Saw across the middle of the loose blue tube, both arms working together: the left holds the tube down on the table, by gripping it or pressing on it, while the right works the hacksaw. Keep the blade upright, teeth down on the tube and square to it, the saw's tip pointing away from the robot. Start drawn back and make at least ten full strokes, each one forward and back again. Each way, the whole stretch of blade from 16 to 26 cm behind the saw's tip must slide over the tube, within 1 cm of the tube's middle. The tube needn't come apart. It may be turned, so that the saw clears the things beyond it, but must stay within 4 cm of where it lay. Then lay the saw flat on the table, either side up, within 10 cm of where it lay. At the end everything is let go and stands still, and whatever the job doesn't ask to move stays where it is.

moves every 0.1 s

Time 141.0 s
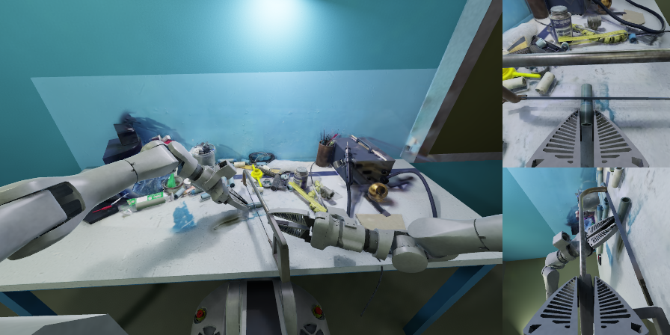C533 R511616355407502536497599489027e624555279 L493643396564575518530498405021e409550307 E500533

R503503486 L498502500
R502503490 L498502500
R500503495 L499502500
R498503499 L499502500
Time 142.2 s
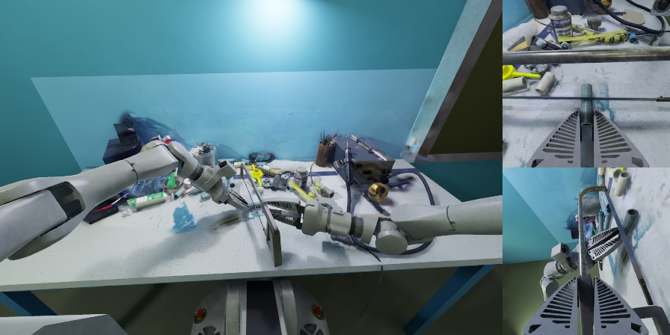C533 R507616370407502536497599488027e618558288 L493643396564575518530498405021e409550307 E500533

R491500531 L498502500
R491501528 L499502500
R493502518 L499502500
R494501513 L499502500
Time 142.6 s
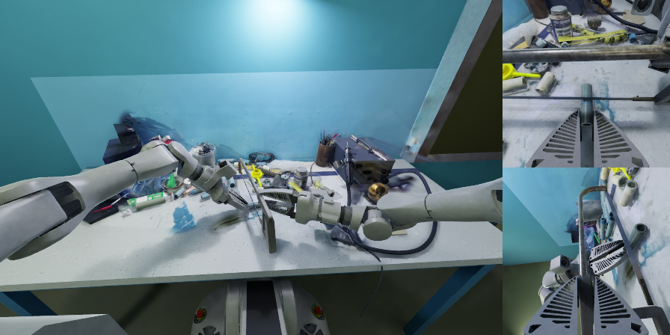C533 R504616379407502536497599489027e611561295 L493643396564575518530498405021e409550307 E500533

R496502513 L499502500
R496502513 L499502500
R497501509 L499502500
R498501507 L499502500
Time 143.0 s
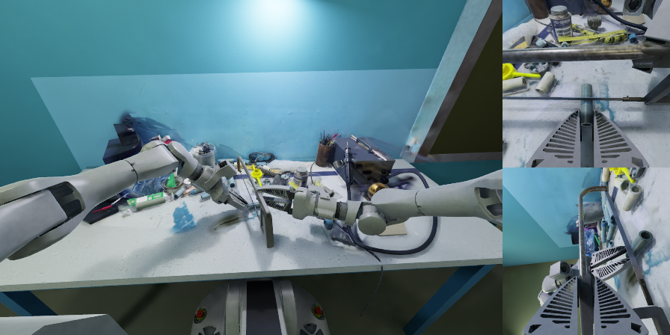C533 R503616384406501535497599488027e608562298 L493643396564575518530498405021e409550307 E500533

R498501507 L499502500
R498501507 L499502500
R498501506 L499502500
R499502505 L499502500
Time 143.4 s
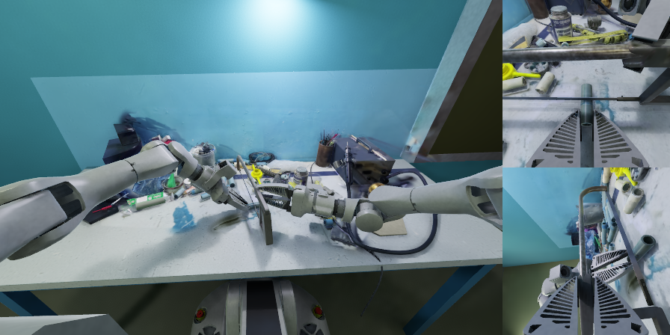C533 R502616386406502535497599488027e605563299 L493643396564575518530498405021e409550307 E500533

R499502505 L499502500
R499502506 L499502500
R500502504 L499502500
R500502501 L499502500
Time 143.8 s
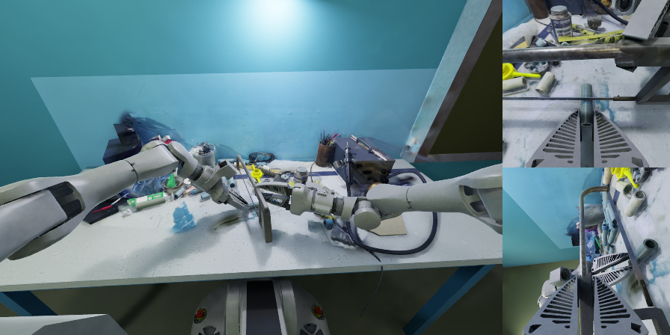C533 R502616388406501535497599488026e604564300 L493643396564575519530498405021e409550307 E500533

R500502500 L499502500
R500502500 L499502500
R500500500 L499502500
L499502500
L499502500
L499502500
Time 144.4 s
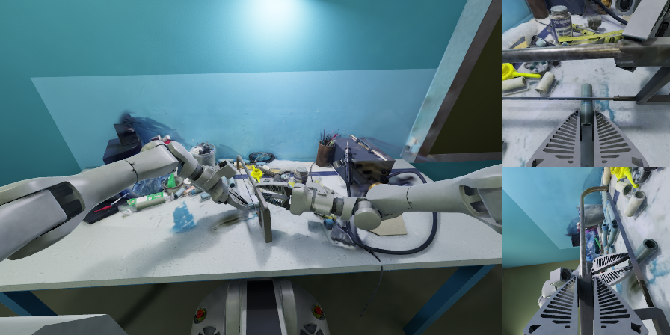C533 R502615388407501536497599488026e604564300 L493643396564575518530498405021e409550307 E500533

L499502500
L499502500
L499502500
L499502500
L499502500
L499502500
L499502500
L499502500
R501500497 L499502500
R502501494 L499502500
R504503490 L499502500
R505504486 L499502500
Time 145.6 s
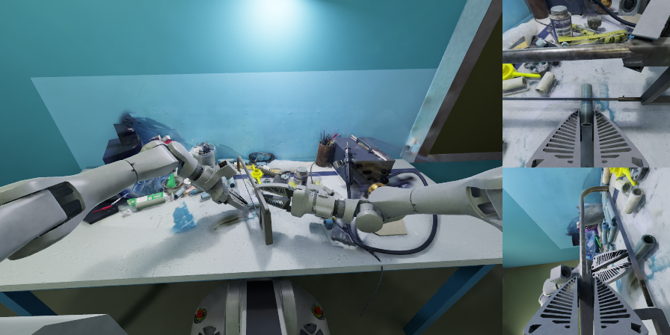C533 R502615385407501536496599488026e606563298 L493643396564575518530498405021e409550307 E500533

R507504481500499499490 L499502500
R508504477 L499502500
R509503473 L499502500
R510503470 L499502500
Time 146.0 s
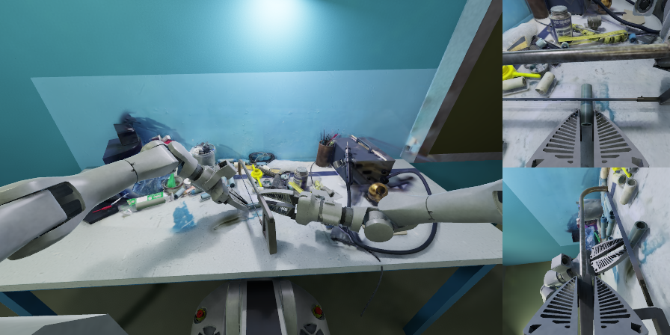C533 R505615376406501535496599488026e613560293 L493643396564575518530498405021e409550307 E500533

R510502469 L499502500
R510501469 L499502500
R510501469 L499502500
R510501470 L499502500
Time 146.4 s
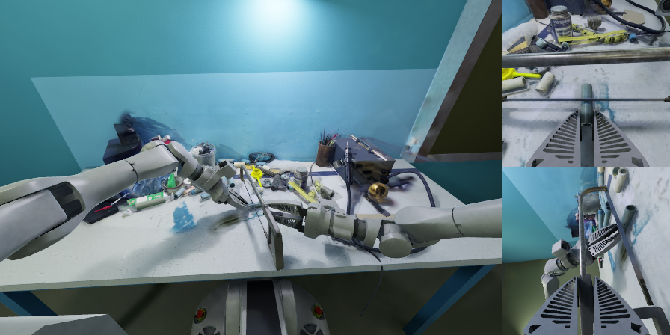C533 R509616364406502535497599488027e620557285 L493643396564575518530498405021e409550307 E500533

R509500473 L499502500
R508501476 L499502500
R506502480 L499502500
R505503482 L499502500
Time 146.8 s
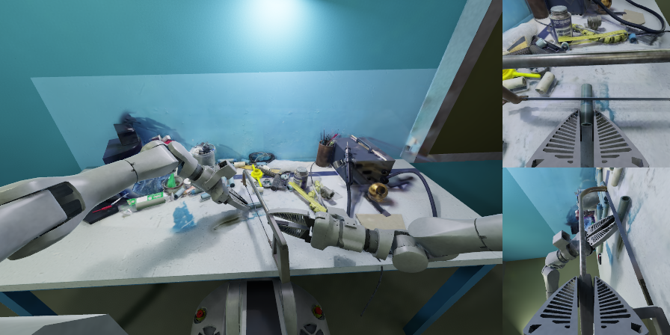C533 R511616355406502535497599488027e624555278 L493643396564575518530498405021e409550307 E500533

R503503486 L499502500
R502502490 L499502500
R500500496 L499502500
R499500501 L499502500
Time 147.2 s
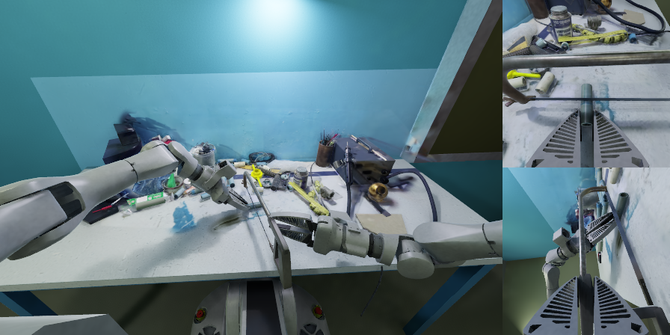C533 R512616352406502535497599488027e625555277 L493643396564575518530498405021e409550307 E500533

R497500508 L499502500
R495497514 L499502500
R494496521 L499502500
R494498525 L499502500
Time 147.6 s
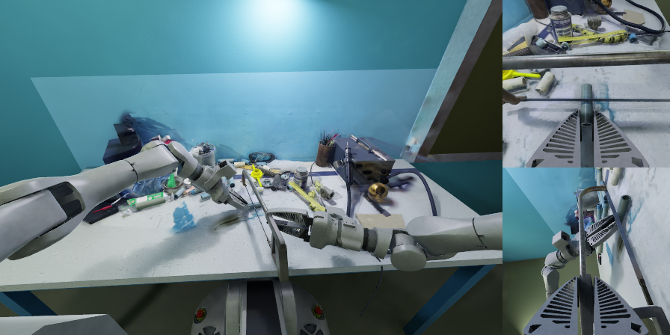C533 R510616358406502535497599487027e623556280 L493643396564575518530498405021e409550307 E500533

R493498528 L499502500
R491498530 L499502500
R491498532 L499502500
R491499533 L499502500
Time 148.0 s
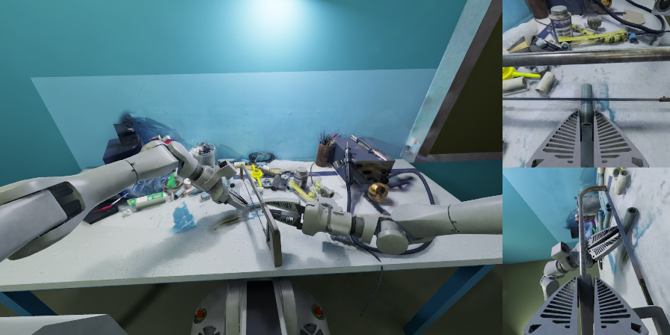C533 R507616369406502535497599487027e618558288 L493643396564575518530498405021e409550307 E500533

R491500532 L499502500
R491502531 L499502500
R491501529 L499502500
R492501526 L499502500
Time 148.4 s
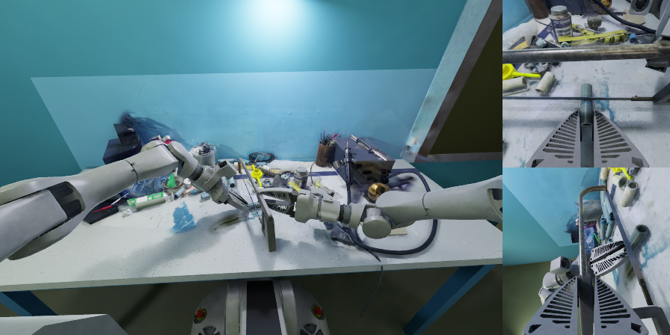C533 R504616381406502535497599488027e610561296 L493643396564575518530498405021e409550307 E500533

R493501520 L499502500
R495500517 L499502500
R497499512 L499502500
R498499509 L499502500
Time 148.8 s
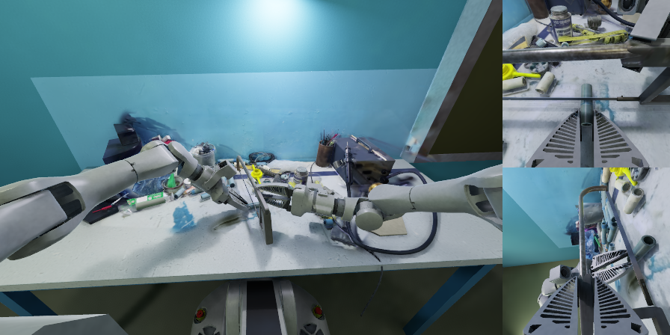C533 R502615387406502535498599488027e605563299 L493643396564575519530498405021e409550307 E500533

R500498503 L499502500
R502498499 L499502500
R504501492 L499502500
R505503488 L499502500
